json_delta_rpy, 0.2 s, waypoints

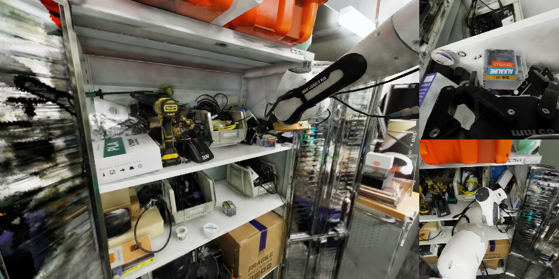R 726 -178 366, 54 -26 -80, 36 93 -6, 88. Camera 166 448 529, 86 -46 -22, -47 -88 1

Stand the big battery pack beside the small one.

{"arm": {"position": {"x": 15.6, "y": -4.0, "z": -7.3}, "rotation": {"roll": -0.4, "pitch": -0.1, "yaw": 0.1}}}
